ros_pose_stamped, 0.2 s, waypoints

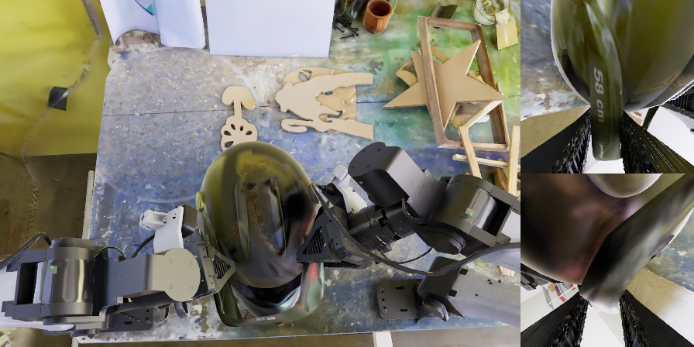R 53 -70 195, -21 70 -68, -8 -70 -71, 39. L 41 69 187, 20 -60 -77, 15 -76 63, 34. Camera -57 13 830, 37 -2 -93, -4 -100 0
right_pose: {position: {x: 0.0535, y: -0.0695, z: 0.1945}, orientation: {x: -0.916, y: -0.003, z: 0.112, w: 0.385}}
right_gripper: {position: 0.0392}
left_pose: {position: {x: 0.0414, y: 0.0688, z: 0.1868}, orientation: {x: 0.936, y: 0.103, z: 0.072, w: 0.328}}
left_gripper: {position: 0.0343}

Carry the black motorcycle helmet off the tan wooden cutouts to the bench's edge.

right_pose: {position: {x: 0.0569, y: -0.0675, z: 0.1872}, orientation: {x: -0.917, y: 0.003, z: 0.117, w: 0.381}}
right_gripper: {position: 0.0000}
left_pose: {position: {x: 0.0461, y: 0.0593, z: 0.1808}, orientation: {x: 0.934, y: 0.082, z: 0.092, w: 0.334}}
left_gripper: {position: 0.0000}
